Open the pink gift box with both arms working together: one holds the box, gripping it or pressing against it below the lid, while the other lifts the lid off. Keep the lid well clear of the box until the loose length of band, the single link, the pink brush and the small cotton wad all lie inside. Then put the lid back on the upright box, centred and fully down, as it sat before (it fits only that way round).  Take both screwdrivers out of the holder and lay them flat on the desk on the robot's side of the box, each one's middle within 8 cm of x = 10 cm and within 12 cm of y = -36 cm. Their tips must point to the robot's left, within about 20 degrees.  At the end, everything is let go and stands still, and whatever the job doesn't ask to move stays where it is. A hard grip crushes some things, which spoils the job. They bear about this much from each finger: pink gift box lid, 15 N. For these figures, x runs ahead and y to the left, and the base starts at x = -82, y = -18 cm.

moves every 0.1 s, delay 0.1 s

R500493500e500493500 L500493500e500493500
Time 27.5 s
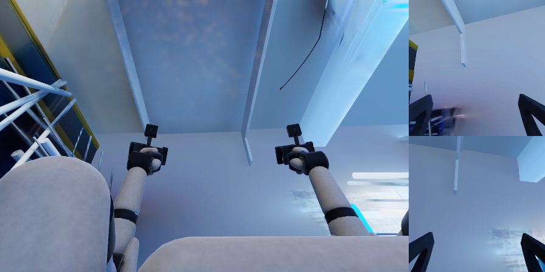C546 R584655384513566574598479502089e573601267 L443655382486567573597523498089e453601266

R500489498e500487499 L499485501e500486501
R500483498e500481499 L499479501e500480501
R500480498e499479499 L500478501e500478501
R500479499e499479499 L499477501e500478501
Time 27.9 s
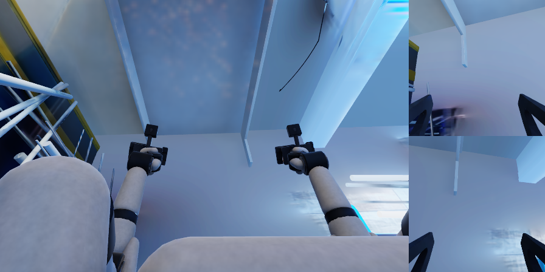C545 R588656383514566574598479501089e576602266 L446655383487567573597523497089e455602266

R499480499e500478499 L499478501e500478501
R499480498e500478499 L499478501e500478501
R500480498e500478499 L499477501e500478501
R500480499e499479499 L499477501e500478501
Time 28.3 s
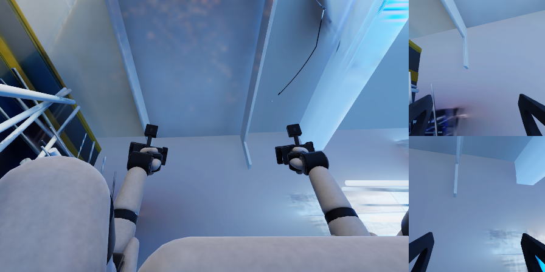C545 R587657386512566574598479503089e577603269 L445657383485567573597523498089e457604267

R500480499e499479500 L499478500e500478500
R500480498e500479499 L500478500e500478500
R500480498e500478499 L500477501e500478501
R500480498e500478499 L499477502e500478501
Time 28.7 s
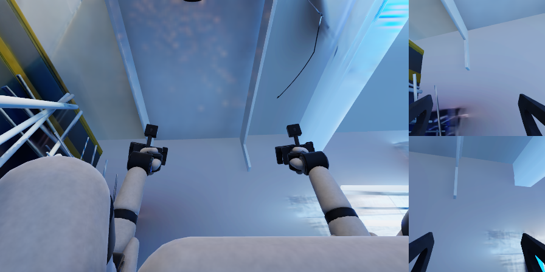C545 R591655380513566574598479502089e579601263 L449654379486567573597523497089e459601262

R500480499e500478499 L499477501e500478501
R500480499e499478500 L499478500e500478500
R499480499e499479499 L499478501e500478501
R499479498e500479499 L499477501e500478501
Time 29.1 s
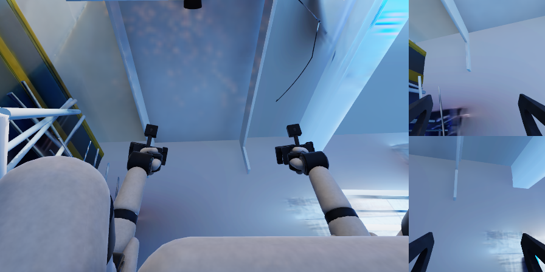C545 R588656384513566574598479502089e577602267 L447656382486567573597523498089e457603265

R500480498e500479499 L499478501e500478501
R500480499e500478499 L500477501e500478501
R499480499e500478500 L499478501e500478501
R500480498e499478499 L499478500e500478500
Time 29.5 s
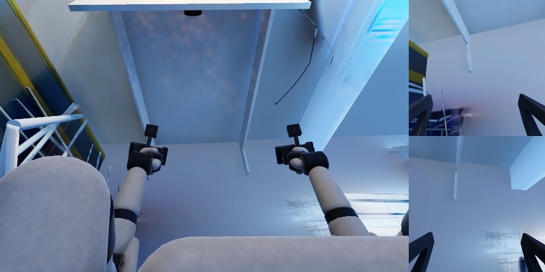C546 R586657382513566574598479502089e574603265 L444657381486567573597523497089e454603264

R500479499e499478499 L499478500e500478500
R499480498e500478499 L499477501e499478501
R500480498e500479499 L499477501e499478501
R500480498e499479499 L499478501e500478501
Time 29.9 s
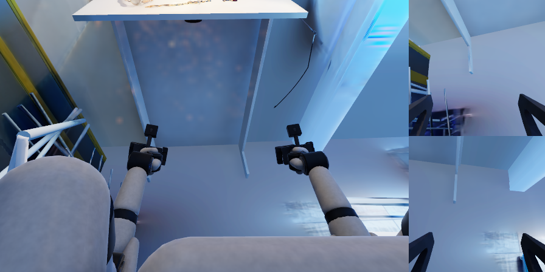C545 R589656386513566574598479502089e577602270 L447656385486567573597523497089e457602268

R500480499e499478499 L499478501e500478500
R500479499e500478500 L499478500e500478500
R500480498e500478499 L499478500e500478500
R500480498e500479499 L500478501e500478501
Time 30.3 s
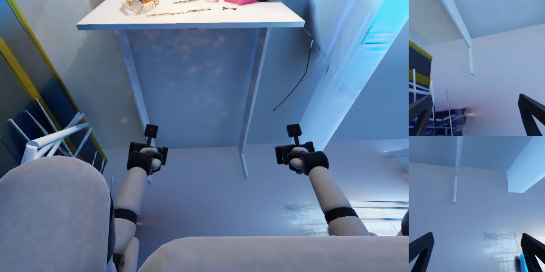C546 R588655385513566574598479502089e577601268 L446654383486567573597523498089e457601266

R499480499e499479500 L500478501e500478501
R499480499e499479500 L499478501e500478501
R500480498e500478499 L499478500e500478500
R500480498e500478499 L499477500e500478500
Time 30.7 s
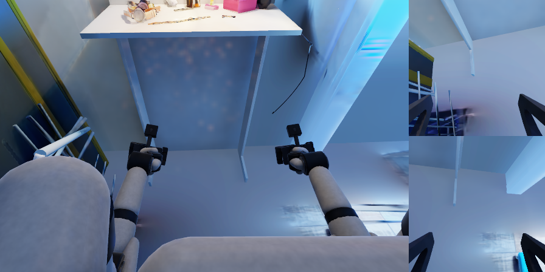C546 R588655382514566574598479501089e576601265 L446654381487567573597523497089e456601265

R500480499e500478499 L499477501e500478501
R500480499e499479500 L499477501e500478501
R499480499e499479499 L499477501e500478501
R499480498e500478499 L499477501e500478501
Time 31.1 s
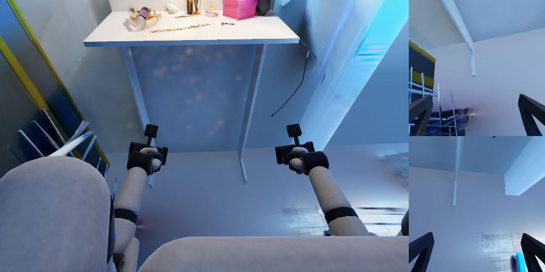C546 R587658384513566574598479501089e576603267 L446657383487567573597523497089e455604266

R500480498e500478499 L500477501e500477501
R500480498e500478499 L499477501e500478501
R500479499e500479499 L499478501e500478501
R500480499e499479499 L499478501e500478501
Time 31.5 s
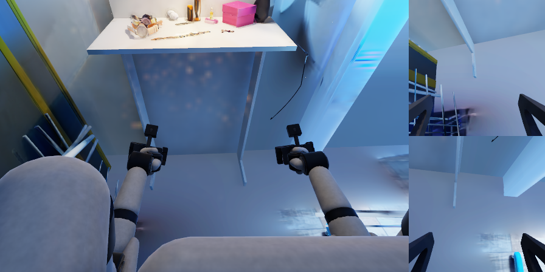C546 R588656384513566574598479502089e577602267 L446655383486567573597523497089e456602266

R499480498e499479499 L499478500e500478500
R499480498e500478499 L499478500e500478500
R500480498e500478499 L499478501e500478501
R501487499e500486500 L499484501e500485501
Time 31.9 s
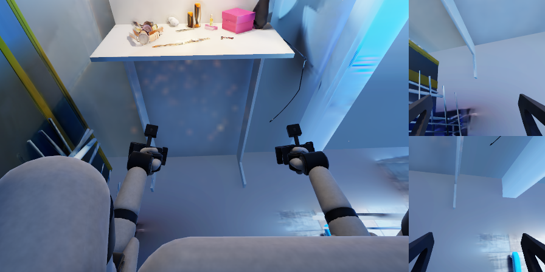C546 R586658380513566574598479502089e574605263 L444658379486567573597523497089e454605262

R500494499e499493500 L499492501e500492501
Re499498499 L499497501e500497501
R499501498e500499499 L500498500e500498500
R499501498e500499499 Le500499500
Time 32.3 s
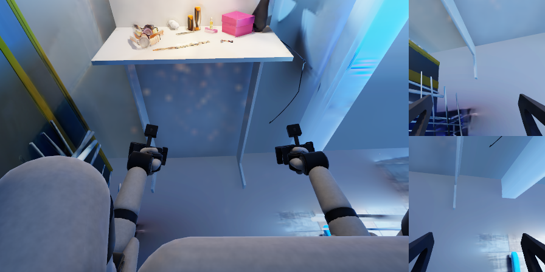C546 R587658385513566574598479502089e576604267 L445658383486567573597523498089e455604266

hold
L499498501
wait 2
R497491499500498500500 L500490498500501500500
R493484498500497501500 L499482495500502499500
R483466496500493502500 L499461491501504498495
R473455492499489503500 L498449484500505496495
R470444492500487504500 L497439482500506496492
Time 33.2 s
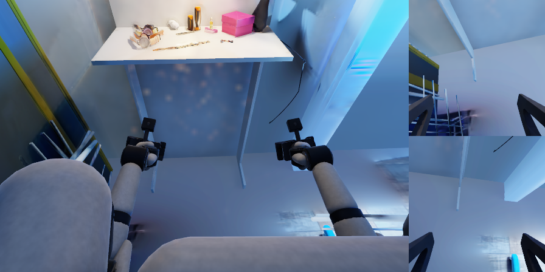C546 R582648384507566575598480508089e579604265 L445646381490566575598521494086e451604263

R471441491499487504500 L498436481500507497495
R470441490499486503500 L500436480500508496492
R470440492500486503500 L500436480500508496495
R469436494500486503500 L499436481500507496493
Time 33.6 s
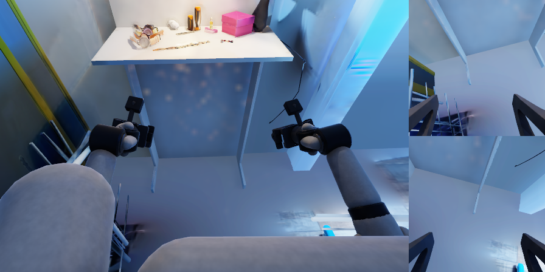C546 R570625379489567574595486527089e586601264 L444619374501566575598515485076e442601258

R469435494500487503500 L501434482501508496495
R469434494501487503500 L501431484501508496492
R469434494501486503500 L501429484501508497495
R470435493500486503500 L502430484502508497493
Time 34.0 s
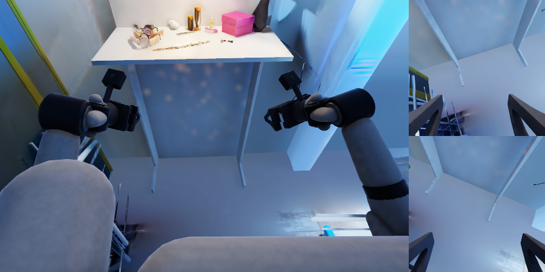C546 R558604377474566570590490542089e591595271 L443596366511566575597510477067e435596259

R470434493501487503500 L502430483502508497495
R470433494501487503500 L498430483501507498493
R469433493501486504500e507459533 L497430484501506497495
R468431493501486504500e510451531 L495434485500505498493
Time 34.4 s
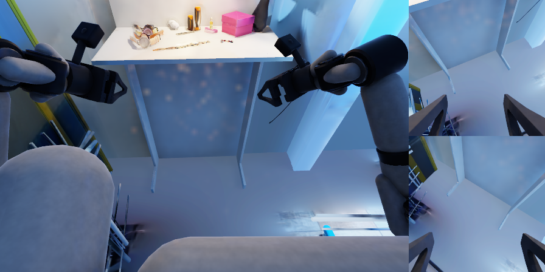C546 R543576372455565562579495562089e594582284 L445565358526562573593503464057e422579264

R473434495501488502500 L496437485500506498495
R476439495501490502500 L496454489501504499500
R475441494501489502500 L498470493
R481459495500492501500 L501488496e491480491
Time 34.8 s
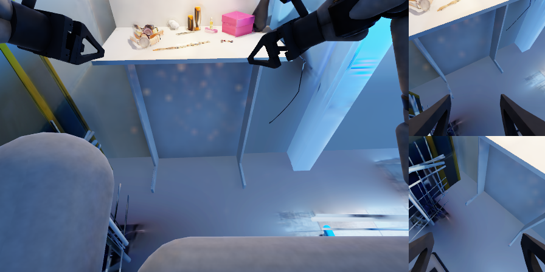C546 R531550369441561553566499575089e596564295 L444543353533560573591502458051e413562265

R488471496500495501500 L499496499e491483487
R495489498e504484501
R499498500e505490498 L499503500
hold
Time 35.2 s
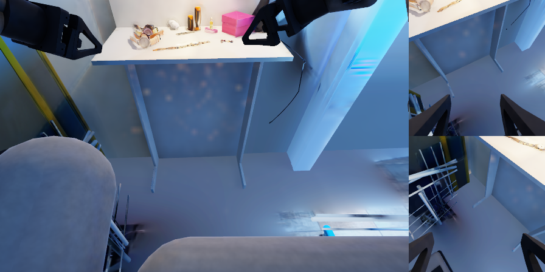C546 R527541368437561548561500579089e596554298 L444541353532561573591503458051e411557262

R501498501
hold
hold
hold
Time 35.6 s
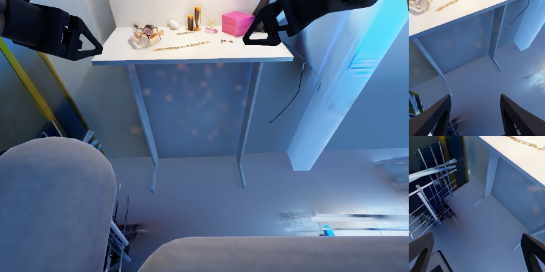C546 R527541368438561549561500579089e597554298 L444542353532561572591501458051e411557262

B505500499
B510501498
B514502497
B517502496
B518503495
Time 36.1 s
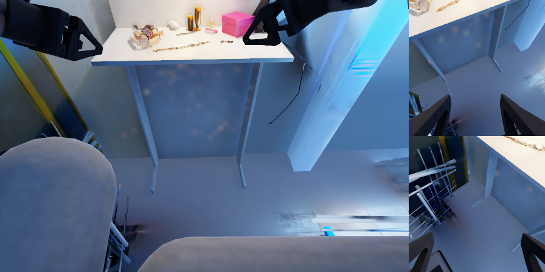C546 R528543368438561549562500579089e598556298 L444544353533561572591501458051e411560263

B518503496
B519503495
B519503495
B519504495
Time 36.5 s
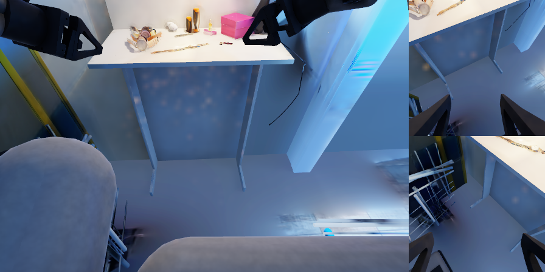C546 R529542367438561549562500578089e598554296 L445542352533561572590501457051e412558262

B519504495
B518504495
B518503495
B518503495
